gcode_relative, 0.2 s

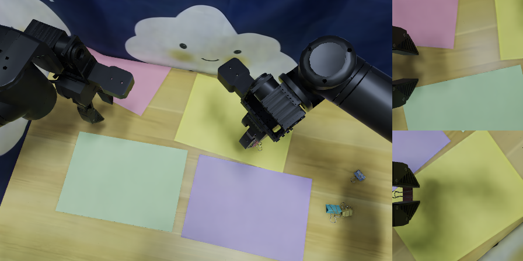R 396 -65 74, 0 0 -100, 75 -66 0, 22. L 393 306 101, 0 0 -100, -98 22 0, 39. Camera 174 33 793, 29 6 -96, 19 -98 0

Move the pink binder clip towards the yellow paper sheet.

T1 G91 G1 X-1.2 Y22.0 Z-3.0 A-0.4 B-0.3 C7.8 S11.2
T2 G91 G1 X-0.2 Y-0.3 Z-0.3 A-0.2 B0.1 C0.1 S39.3
